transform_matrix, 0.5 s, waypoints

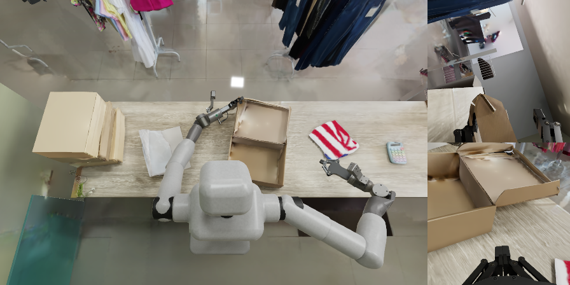R 234 -492 193, 62 72 -32, 78 -58 22, 0. L 614 -114 140, 48 -87 13, -22 3 98, 71. Camera -38 41 1222, 34 0 -94, 0 -100 0
right matrix: 0.033 0.784 0.620 0.234 0.385 -0.582 0.716 -0.492 0.922 0.215 -0.321 0.193; gripper: 0.000
left matrix: 0.849 -0.216 0.482 0.614 0.498 0.027 -0.867 -0.114 0.175 0.976 0.130 0.140; gripper: 0.071

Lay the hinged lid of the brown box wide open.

right matrix: 0.032 0.784 0.620 0.234 0.384 -0.582 0.716 -0.492 0.923 0.216 -0.320 0.194
left matrix: 0.851 -0.095 0.517 0.616 0.520 0.016 -0.854 -0.115 0.073 0.995 0.063 0.115; gripper: 0.072
